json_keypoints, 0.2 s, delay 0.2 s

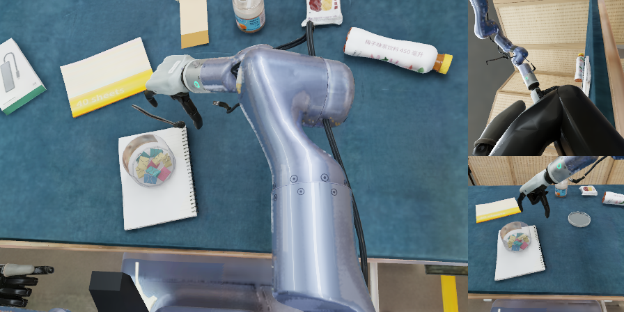R 447 44 87, -42 11 -90, 48 87 -12, 105, tips -18 70 136, -24 160 138, -29 81 83, -46 75 77, -61 73 66. L 127 282 53, 44 -86 26, 12 -23 -97, 40, tips 15 91 120, 34 123 143, 31 75 86, 43 76 68, 56 77 54. Camera 24 -208 847, 39 16 -91, 8 -99 -14
{"right": {"points": [497.9, 30.7, 194.5, 417.0, -10.2, 94.1, 477.1, 98.4, 79.2], "thumb": [-18.3, 70.5, 136.2], "index": [-23.7, 160.5, 138.2], "middle": [-28.9, 80.7, 83.1], "ring": [-46.4, 74.8, 77.5], "little": [-61.1, 73.1, 66.2]}, "left": {"points": [74.0, 385.7, 22.0, 130.3, 275.4, 23.6, 122.8, 289.1, 82.0], "thumb": [14.7, 90.8, 120.0], "index": [33.9, 123.4, 143.1], "middle": [31.5, 75.4, 86.3], "ring": [42.6, 75.9, 68.3], "little": [56.3, 77.2, 54.2]}}

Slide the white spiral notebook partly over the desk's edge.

{"right": {"points": [501.0, 22.1, 147.5, 417.6, -23.6, 51.2, 476.7, 84.4, 29.9]}, "left": {"points": [74.1, 385.6, 22.0, 130.2, 275.7, 24.7, 123.1, 288.8, 81.0]}}
